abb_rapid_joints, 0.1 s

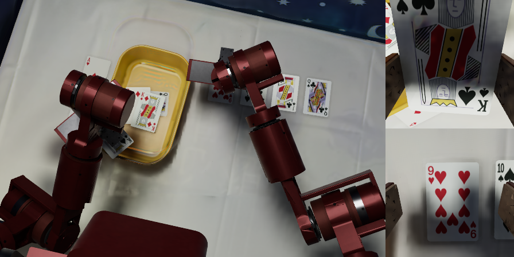R joints 164 -111 -118 -39 6 85 31, 523 -19 61, 34 3 -94, 7 -100 -1, 64. L joints 42 116 97 89 -161 128 116, 334 188 117, 1 -2 -100, -82 58 -1, 55. Camera 129 -41 1208, 22 5 -97, 22 -98 0
T_ROB_R: MoveAbsJ [164.3,-111.3,-118.3,-38.8,6.4,84.7,30.8], vmax, fine, tool0;
T_ROB_R: g_MoveTo 64.5;
T_ROB_L: MoveAbsJ [41.7,115.6,97.3,89.3,-161.0,128.5,116.2], vmax, fine, tool0;
T_ROB_L: g_MoveTo 55.4;

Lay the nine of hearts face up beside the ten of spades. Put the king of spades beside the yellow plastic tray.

T_ROB_R: MoveAbsJ [163.6,-111.6,-116.3,-39.0,4.2,84.5,30.0], vmax, fine, tool0;
T_ROB_R: g_MoveTo 63.3;
T_ROB_L: MoveAbsJ [47.5,115.8,102.8,98.7,-161.4,133.5,98.6], vmax, fine, tool0;
T_ROB_L: g_MoveTo 50.5;
